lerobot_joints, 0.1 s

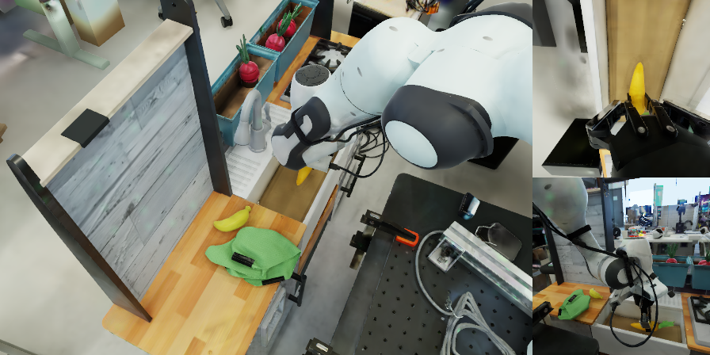R joints -14 75 -15 -82 19 158 47, 573 -332 -40, 0 -13 -99, 99 13 -2, 27. Camera 338 324 857, 28 -51 -81, -87 -48 0
{"j1.pos": -14.5, "j2.pos": 75.2, "j3.pos": -14.9, "j4.pos": -81.7, "j5.pos": 18.8, "j6.pos": 158.3, "j7.pos": 47.2, "grip.pos": 32}

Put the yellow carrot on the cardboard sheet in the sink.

{"j1.pos": -16.8, "j2.pos": 79.4, "j3.pos": -13.1, "j4.pos": -76.1, "j5.pos": 19.4, "j6.pos": 157.4, "j7.pos": 46.9, "grip.pos": 0}
